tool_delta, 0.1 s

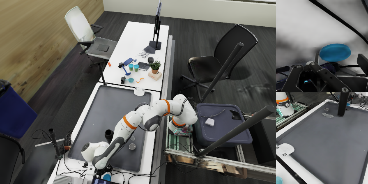R -226 1244 100, 34 83 -44, 81 -2 59, 80. Camera 1258, 1 80 60, 100 -1 0

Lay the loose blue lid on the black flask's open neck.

R502496506503502501499
